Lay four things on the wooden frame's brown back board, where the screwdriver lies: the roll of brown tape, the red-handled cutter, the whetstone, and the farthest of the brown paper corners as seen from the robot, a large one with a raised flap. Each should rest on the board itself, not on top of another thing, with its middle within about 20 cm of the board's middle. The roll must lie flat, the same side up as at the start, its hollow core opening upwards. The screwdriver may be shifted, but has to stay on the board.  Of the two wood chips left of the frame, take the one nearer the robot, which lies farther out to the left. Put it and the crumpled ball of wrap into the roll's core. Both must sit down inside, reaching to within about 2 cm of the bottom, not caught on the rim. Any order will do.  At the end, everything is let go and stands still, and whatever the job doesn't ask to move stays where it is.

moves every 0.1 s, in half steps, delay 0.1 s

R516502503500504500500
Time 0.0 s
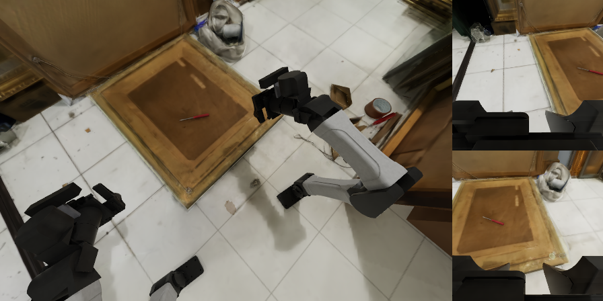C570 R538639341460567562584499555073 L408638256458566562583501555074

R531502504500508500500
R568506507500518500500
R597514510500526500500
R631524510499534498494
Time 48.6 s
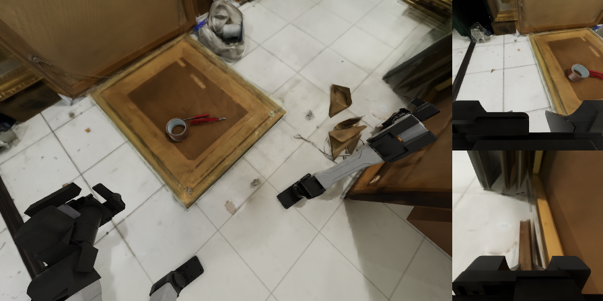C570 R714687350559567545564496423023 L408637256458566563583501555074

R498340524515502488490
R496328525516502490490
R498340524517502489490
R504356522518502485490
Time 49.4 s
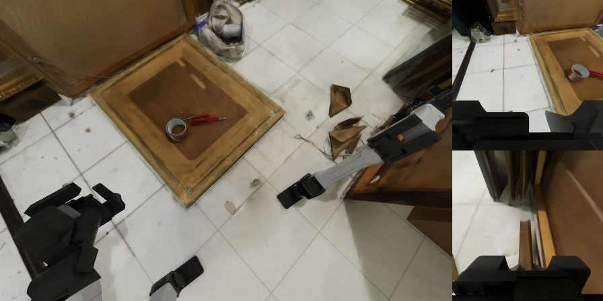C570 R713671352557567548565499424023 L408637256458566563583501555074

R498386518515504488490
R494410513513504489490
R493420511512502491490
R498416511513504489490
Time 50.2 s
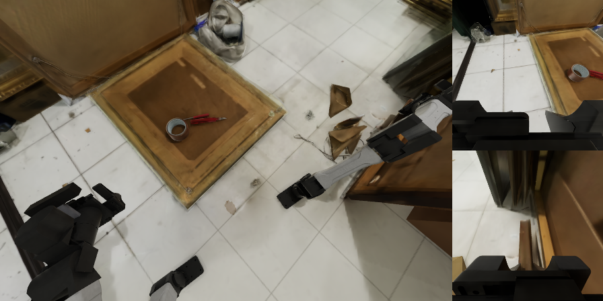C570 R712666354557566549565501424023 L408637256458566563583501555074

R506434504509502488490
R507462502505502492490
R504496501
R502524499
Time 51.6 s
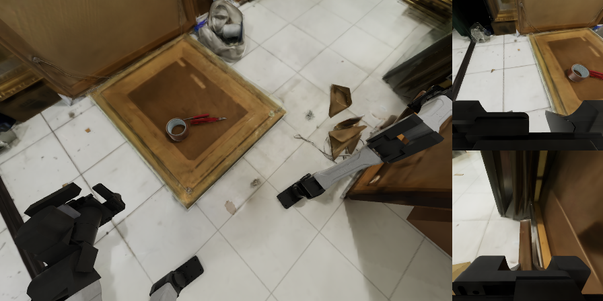C570 R713657355561561552564501423023 L408637256458566563583501555074

R499496498
R499496498
R499496498
R487494511499496498490
R476490521499494498490
R449484548499486498490
R426470571501480497490
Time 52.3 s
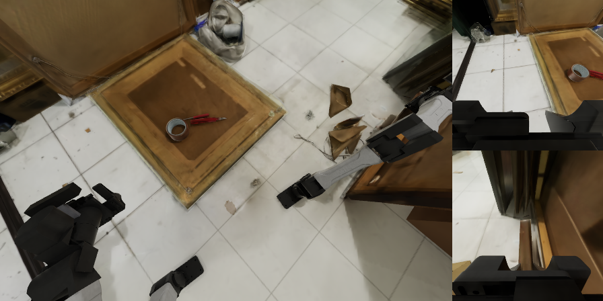C570 R711659357559562551565500424023 L408637256458566563583501555074

R395456593503470497490
R374444605505466496490
R359434604506462494490
R353422600508462493490
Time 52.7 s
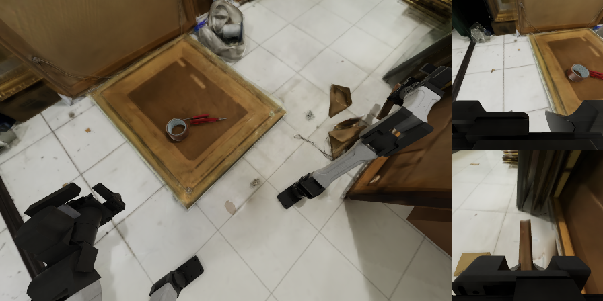C570 R693661374549565558576501436023 L408637256458566563583501555074

R352422590510460492490
R353426583510462492490
R350438573510462492490
R347446570509462495490
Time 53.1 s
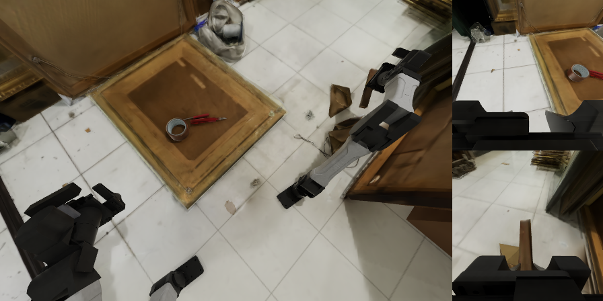C570 R668657389536564568588501452023 L408637256458566563583501555074

R343452565511460494490
R342452563511460494490
R340452558512460493490
R342448557514460493490
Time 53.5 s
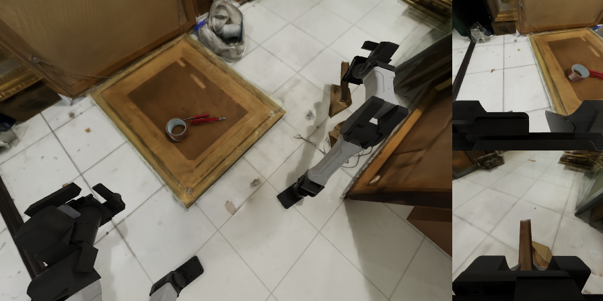C570 R641659400520566572596502472023 L408637256458566563583501555074

R339448549515460495490
R339448547518462496490
R338450539518462496490
R336452536516462496490
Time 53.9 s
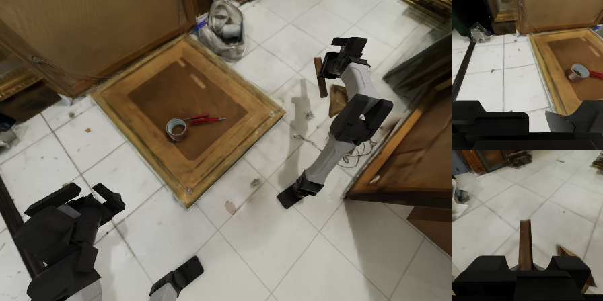C570 R614661407505566575600502492023 L408637256458566563583501555074

R336454529516462498490
R335456525516462498490
R335462521516462498490
R333470515515462499490
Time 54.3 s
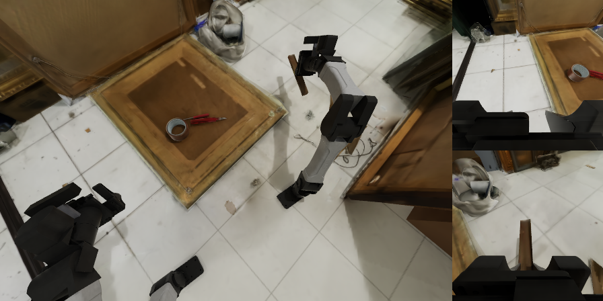C570 R586660411490565575599501512023 L408637256458566563583501555074

R333480513513462502490
R333490513511462502490
R332498512509464501490
R333506513509464501490
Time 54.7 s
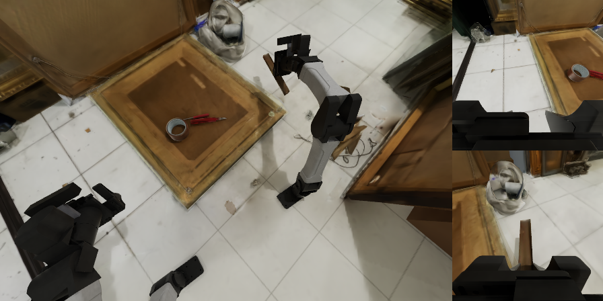C570 R561661411476563574596501530023 L408637256458566563583501555074

R331506510509466501490
R332502505510468503490
R332500501510470503490
R334500498510472505490
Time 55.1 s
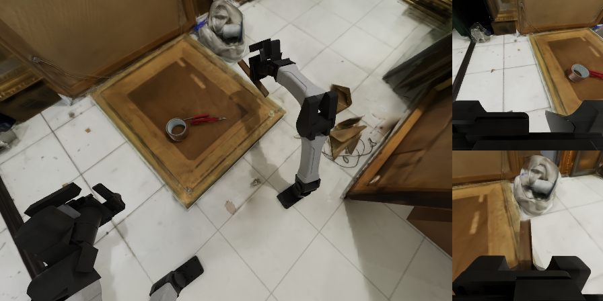C570 R529667409461564567587501549023 L408637256458566563583501555074

R335504491510476503490
R340510485508478504490
R352512483505482502490
R364514483503484503490
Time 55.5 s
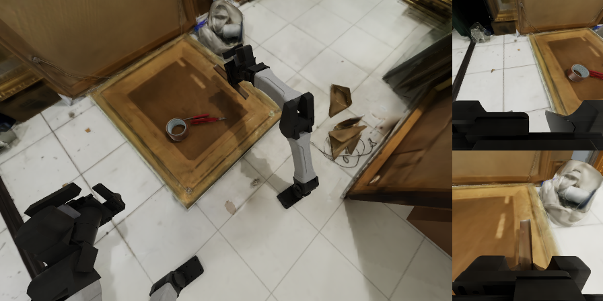C570 R504670406452562562579501561023 L408637256458566563583501555074

R399526492503490501490
R428542500501494502490
R465550508
R489552517
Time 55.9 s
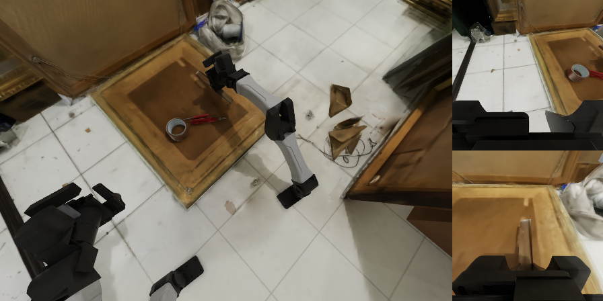C570 R484678402445561557572501569023 L408637256458566563583501555074

R503536520
R502516523506504504490
R502506523506504506490
R502512518506504504490
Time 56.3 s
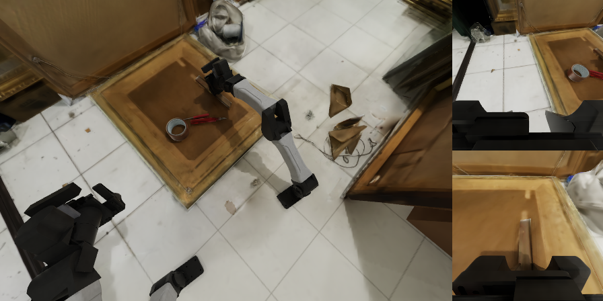C570 R484684403446563556573501569023 L408637256458566563583501555074

R504512516503504503490
R505510515
R507506512501504504516
R507506512501504502516
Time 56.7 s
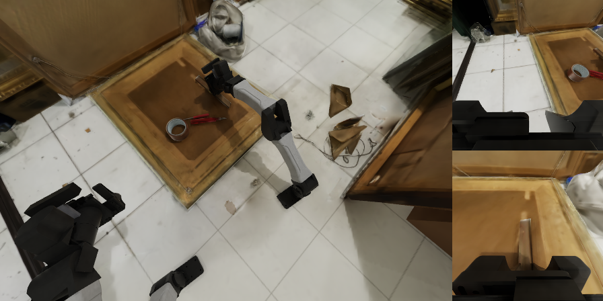C570 R483685403446561557573500568023 L408637256458566563583501555074

R507506512501504502515
R509508507
R510512505
R510514503
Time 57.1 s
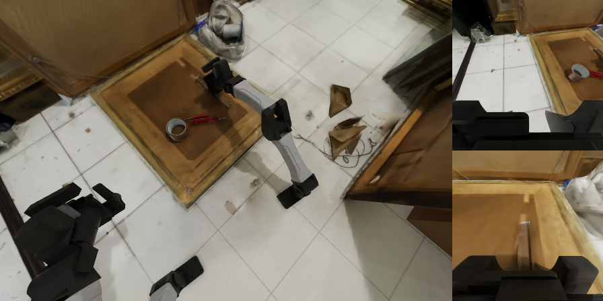C570 R483684405445559559573500568038 L408637256458566563583501555074

R506514500
R503514497
R502512495
R503510497
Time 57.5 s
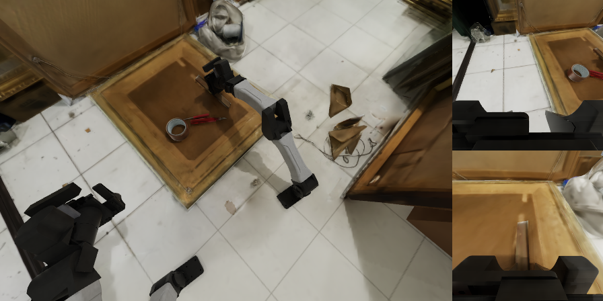C570 R484684405446560559574501567038 L408637256458566563583501555074

R502508495
R501506497
R501504497
R501504497
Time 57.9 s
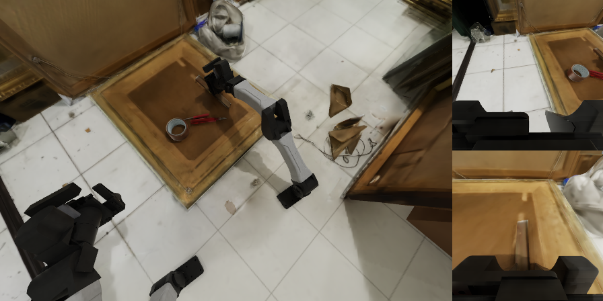C570 R484685405446560559574501567038 L408637256458566563583501555074

R501502497
hold
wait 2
R499482498
R499468498
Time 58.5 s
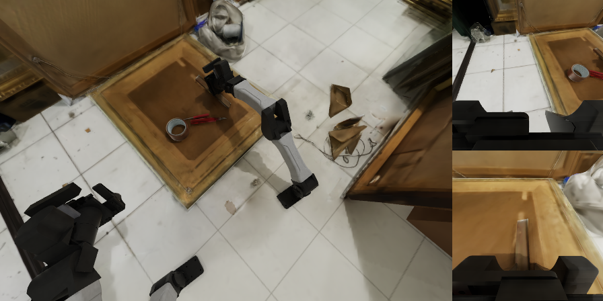C570 R484685405447561558574501567038 L408637256458566563583501555074

R503440497
R505420492
R523412475
R540400458
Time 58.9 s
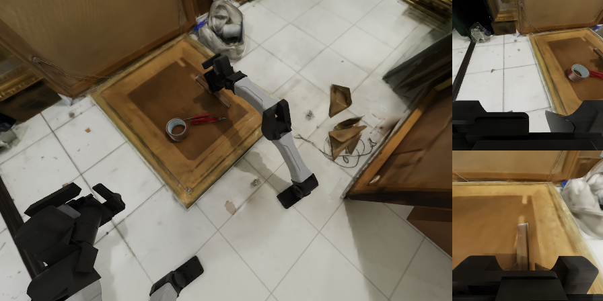C570 R484680405447561558574501567038 L408637256458566563583501555074

R563388450504502501500
R576366458510502503500
R604374477518508502500
R628392494521510499500
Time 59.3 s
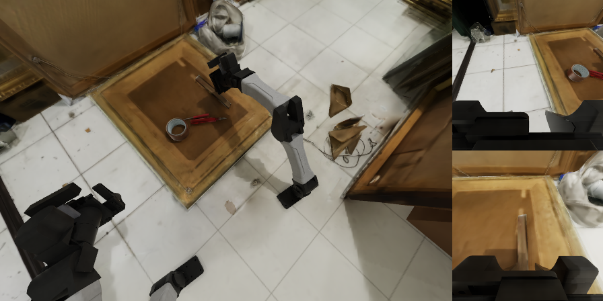C570 R495672396450566556576501565038 L408637256458566563583501555074

R654424502519514493500
R663444509519516489500
R665452511521516486500
R664450507522514486500
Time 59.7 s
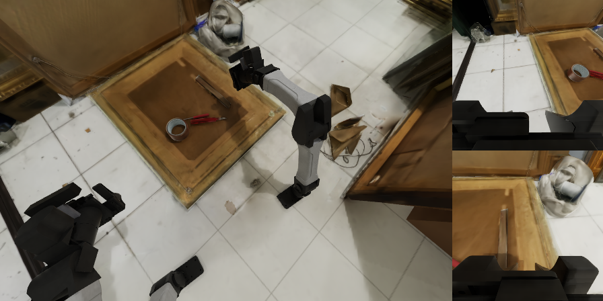C570 R520665395460567562582496558038 L408637256458566563583501555074

R661444504524514485500
R661440504524514485500
R660442502526514484500
R661446497526514482500
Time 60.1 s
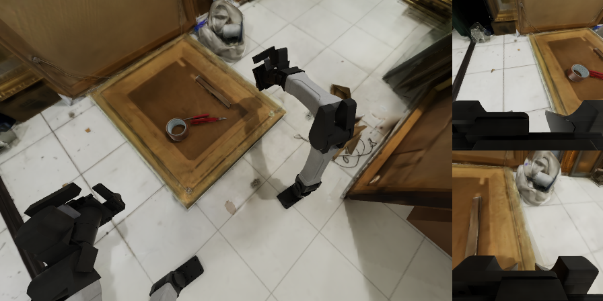C570 R552663395474568569587486547038 L408637256458566563583501555074

R660456491522514479506
R660458491522514479506
R662462489523514477507
R662464484523516477500
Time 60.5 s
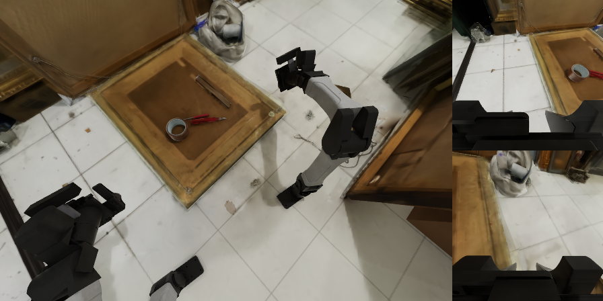C570 R580663393489567574590476535043 L408637256458566563583501555074

R661466480523514475505
R658466479523514475500
R658468477523514475505
R655470476523512475500
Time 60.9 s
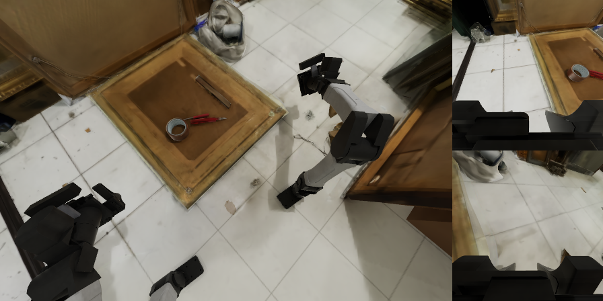C570 R608664388506565576591465523048 L408637256458566563583501555074

R654472474523512475500
R650472474523510475500
R638472476521506475500
R627476480521504475500
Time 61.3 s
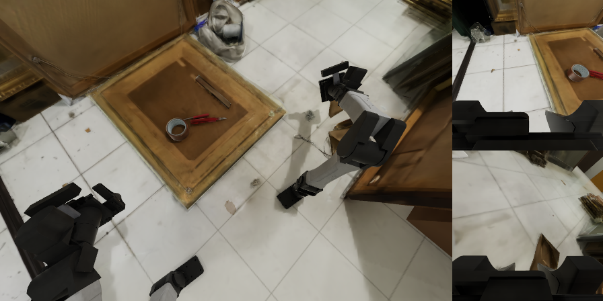C570 R636666381522560577589456509050 L408637256458566563583501555074

R606482487518502479500
R590496489515500482500
R569506492510498486500
R555504493508496487500
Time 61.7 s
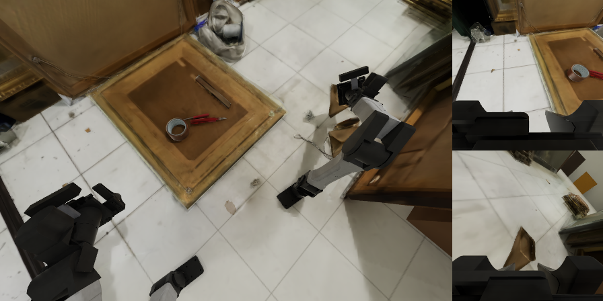C570 R654666377531554578586449501050 L408637256458566563583501555074

R533498499507494489500
R520492503507494491500
R506490506508494493500
R501488508506494494500
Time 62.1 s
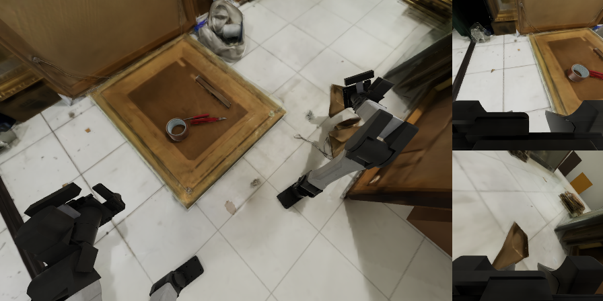C570 R659667376533553578585447500050 L408637256458566563583501555074

R498488507507494495500
R496490506505494496500
R496492506505494496500
R498490505505494496500
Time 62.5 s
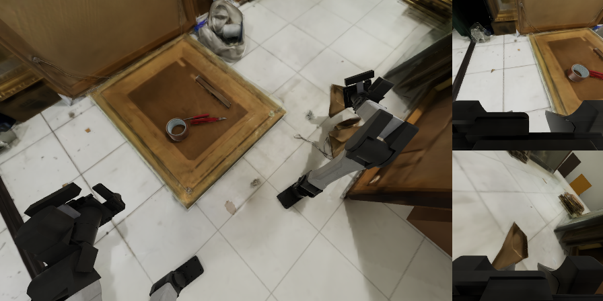C570 R659666376532552579584446501050 L408637256458566563583501555074

R498492505505496496500
R498496501
hold
R499496498
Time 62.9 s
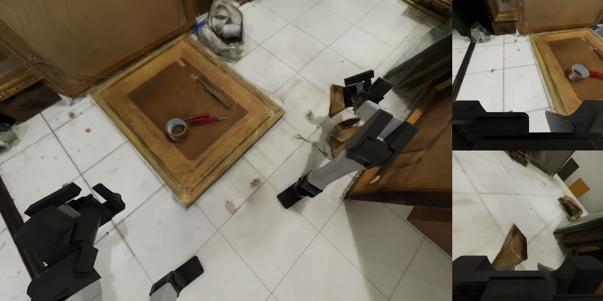C570 R659666377532551580584445501050 L408637256458566563583501555074

R500494500
R500492500
R500494500
R500494500
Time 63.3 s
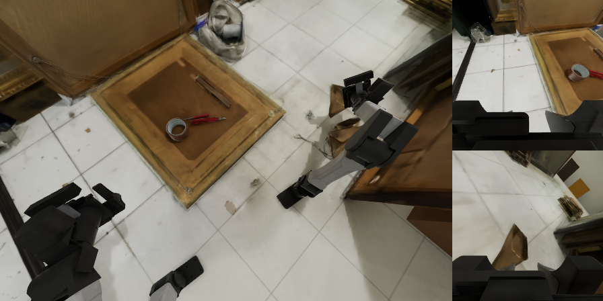C570 R659666377532550580584445501050 L408637256458566563583501555074

R499494498
R499494498
R499494498
R500494500
R500494500
R499494498
R499496498
R499496498
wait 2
R500504500
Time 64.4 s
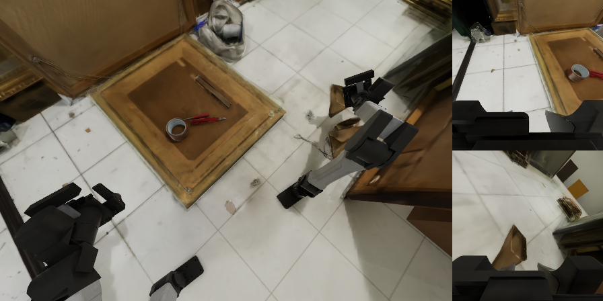C570 R659665377532550581583445501050 L408637256458566563583501555074

R500504500
R504512505
R508518510
R518534521498498501500
R527550535
R537564548498496501500
R539564556
R538552563504494499500
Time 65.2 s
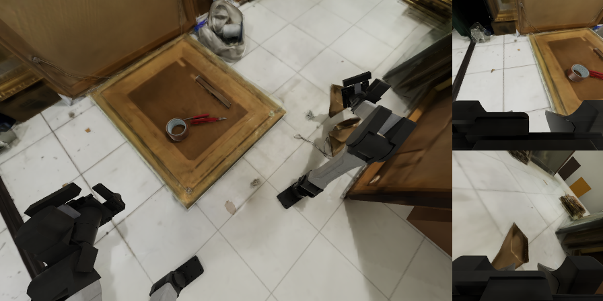C570 R662674381531552580584446502050 L408637256458566563583501555074

R536540566505494496500
R533532567505494496500
R527530565505494496500
R520530556503494497500
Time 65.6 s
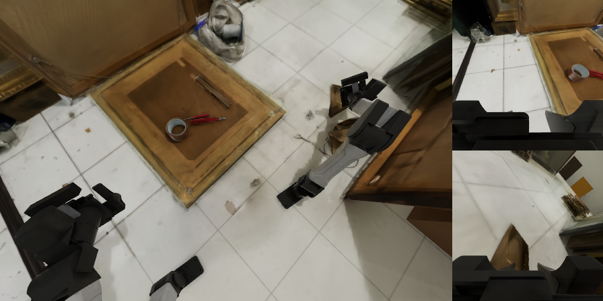C570 R667679388531551580584446503050 L408637256458566563583501555074

R515530548
R512528538
R508524533
R503522526
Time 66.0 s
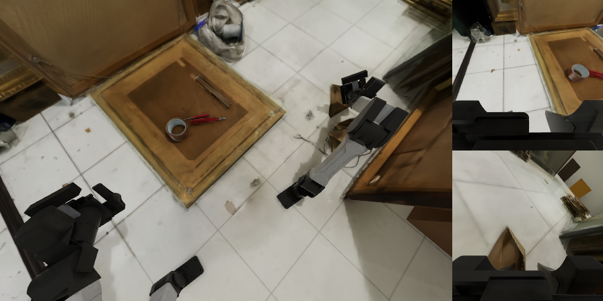C570 R670681393531550581583445502050 L408637256458566563583501555074

R499522522
R496522518
R496520518
R496520518498496501460
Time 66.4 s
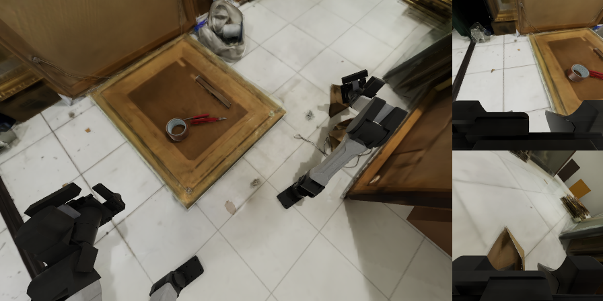C570 R671681394531550581583445502050 L408637256458566563583501555074

R496520518498496501460
R494520513498496501463
R494516506498496501485
R498508501
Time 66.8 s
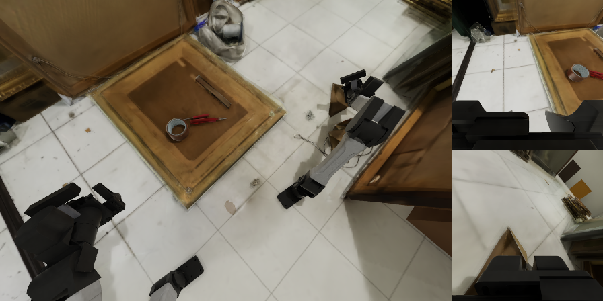C570 R671683396530550581583445503000 L408637256458566563583501555074

R498508501
R497508499
R499508498
R499506498
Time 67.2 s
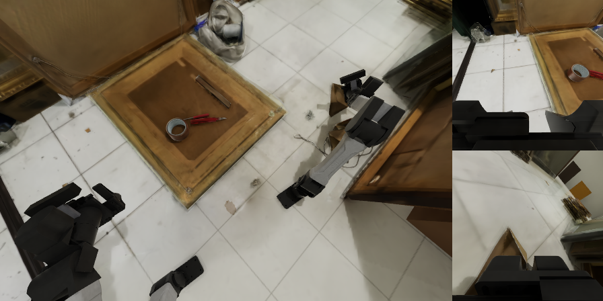C570 R671683396530549582583444504000 L408637256458566563583501555074

R499506498
R499506496
R499506496
R499506496
R495494498
R492482501
R484460504
R477438506
R467416503
R462396501
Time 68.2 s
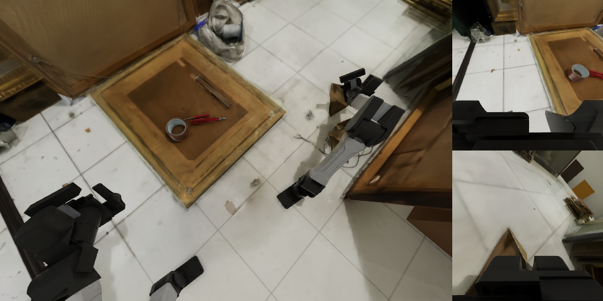C570 R669683397528552581584446506000 L408637256458566563583501555074

R467386497506504498500
R480378499511506494500
R493390498512508493500
R501406496511508494500
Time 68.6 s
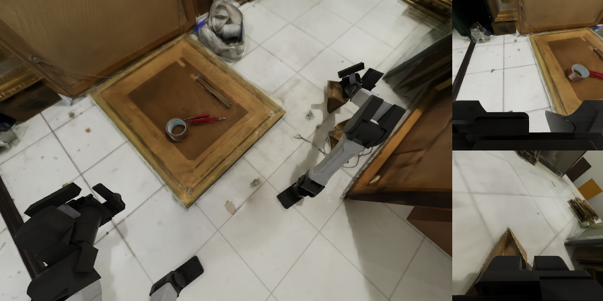C570 R662676397525554580585448509000 L408637256458566563583501555074

R502424495509508495500
R505432496509506495500
R504432499511506494500
R504428501512506491500
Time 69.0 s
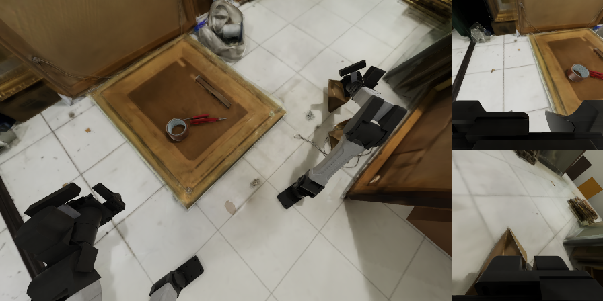C570 R662674397525556579585449509000 L408637256458566563583501555074

R507426502512506491500
R507426502512506491500
R506432504512504493500
R506446504511504494500
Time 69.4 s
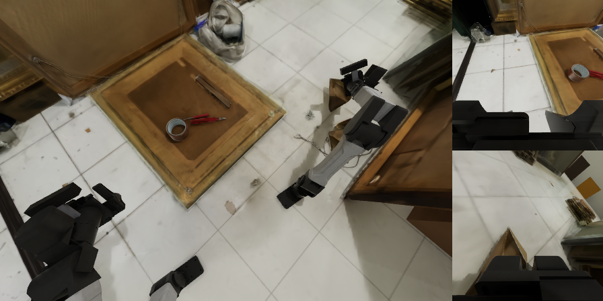C570 R662670396527554580585447507000 L408637256458566563583501555074

R503474503508502497500
hold
R501514502
R500516500
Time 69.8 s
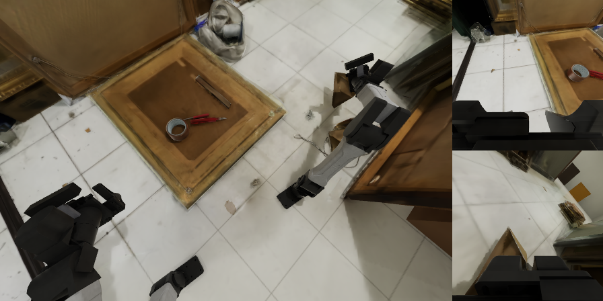C570 R663663397529549582583445503000 L408637256458566563583501555074

R500516500
R500516500
R499518498
R499518498
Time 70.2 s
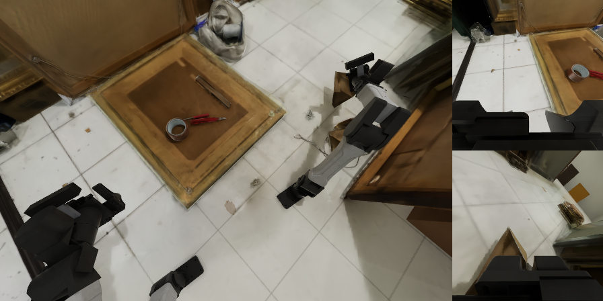C570 R663663397529548583583444503000 L408637256458566563583501555074

R497520497
R497518497
R499516498
R500512500
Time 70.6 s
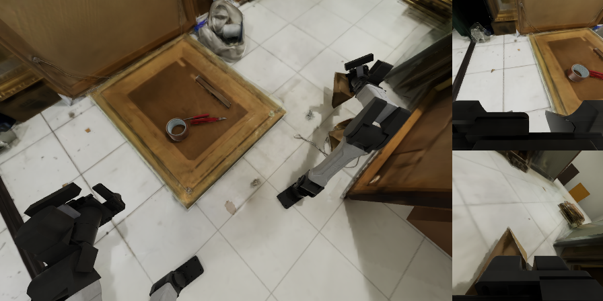C570 R663664397529549582583445503000 L408637256458566563583501555074

R500510500
R500508500
hold
hold
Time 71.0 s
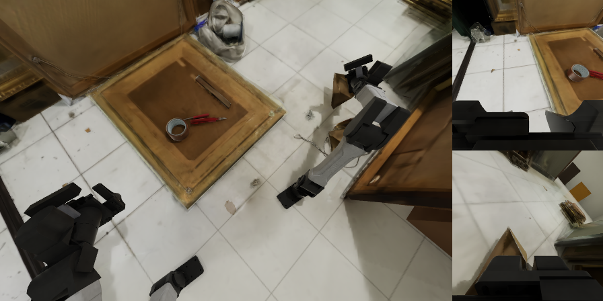C570 R663665397529550582583445504000 L408637256458566563583501555074

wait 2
R484496504497496499500
R470492506497492499500
R433482516498482501500
R404472522498474501500
R366460523500464500500
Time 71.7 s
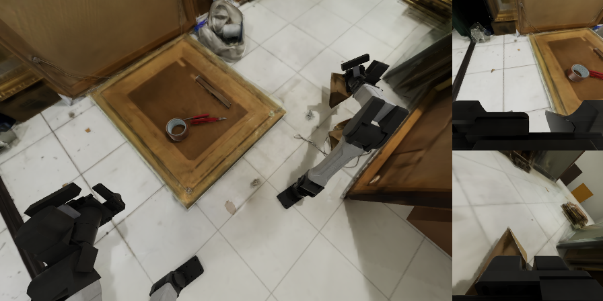C570 R656667400524551582584446509000 L408637256458566563583501555074

R343440525501456497500
R329422521505450496500
R325418522509448495500
R326432512507448495500
